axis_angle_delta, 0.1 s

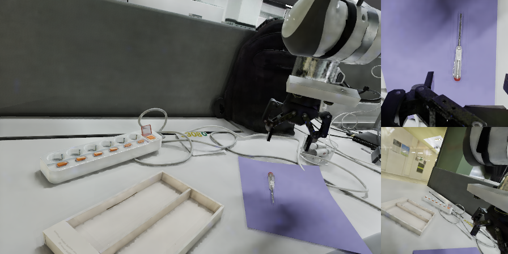R 457 -186 131, 0 0 -100, 66 75 0, 88. Camera 79 328 360, 80 -48 -36, -45 -88 18

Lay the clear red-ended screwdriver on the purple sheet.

position: 0.0 0.0 -0.2
